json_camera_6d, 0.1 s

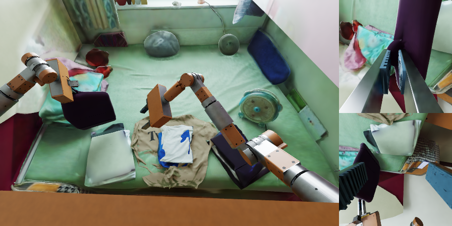R -115 27 736, -61 49 62, 16 85 -50, 76. L -467 -105 777, -14 20 97, 27 95 -16, 9. Base. Camera 1022, -1 -61 -79
{"right": {"position": [-0.115, 0.027, 0.736], "rotation": [0.777, 0.204, 0.596, 0.165, 0.847, -0.505], "gripper": 0.076}, "left": {"position": [-0.467, -0.105, 0.777], "rotation": [0.952, -0.238, 0.190, 0.269, 0.950, -0.156], "gripper": 0.009}, "base": [0.000, 0.000, 0.000]}

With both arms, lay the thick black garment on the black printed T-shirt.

{"right": {"position": [-0.131, 0.011, 0.722], "rotation": [0.820, 0.223, 0.527, 0.098, 0.853, -0.513], "gripper": 0.076}, "left": {"position": [-0.467, -0.105, 0.777], "rotation": [0.952, -0.239, 0.190, 0.270, 0.950, -0.156], "gripper": 0.000}, "base": [0.000, 0.000, 0.001]}
